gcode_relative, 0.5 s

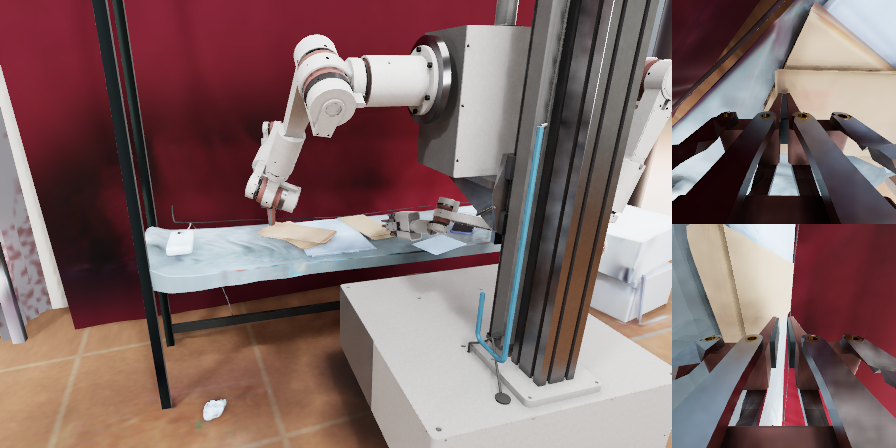R 463 46 44, 96 10 -27, 27 6 96, 9. L 601 418 40, 1 0 -100, -60 -80 0, 0. Camera -807 569 530, 91 -25 -34, -26 -97 0

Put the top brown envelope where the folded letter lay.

T1 G91 G1 X84.2 Y12.4 Z-1.2 A0.6 B11.2 C11.5 S23.2
